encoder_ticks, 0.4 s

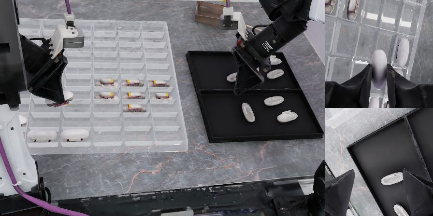R joints 14 98 76 -59 -32 -44, 292 -159 118, 0 56 -83, 87 -41 -28, 76. L joints 11 97 66 -70 45 88, 265 258 94, -1 -72 -69, -96 -20 21, 22. Camera -266 190 713, 61 -20 -77, -12 -98 16
2205,3164,2916,1375,1679,1550,76,2167,3153,2798,1252,2556,3055,22

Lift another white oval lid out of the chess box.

2262,3146,2884,1355,1867,1396,76,2198,3076,2734,1244,2433,3251,0
